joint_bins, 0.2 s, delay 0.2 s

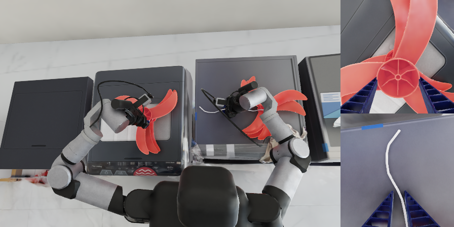R joints -61 -45 44 -70 -84 74 -145, 470 -126 12, 6 47 -88, 99 -11 0, 23. L joints -80 96 -55 -114 104 78 92, 379 272 228, 26 -17 -95, -71 -70 -7, 76. Camera 151 -13 1162, 24 16 -96, 4 -99 -15

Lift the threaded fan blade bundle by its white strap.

127 128 128 129 128 129 128 0 129 129 128 128 129 126 130 232
